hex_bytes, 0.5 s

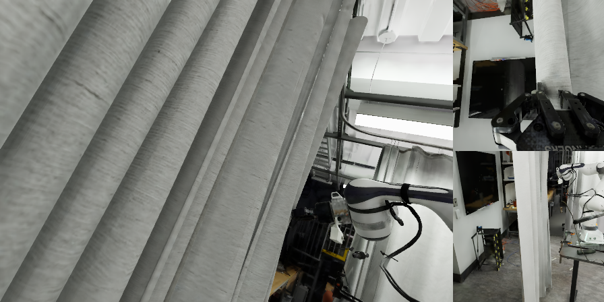R 235 -54 896, -73 47 49, -55 0 -83, 24. Camera 456, -10 -21 97, 91 -41 0

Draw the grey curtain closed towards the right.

87A7FF5E87F78067F4000
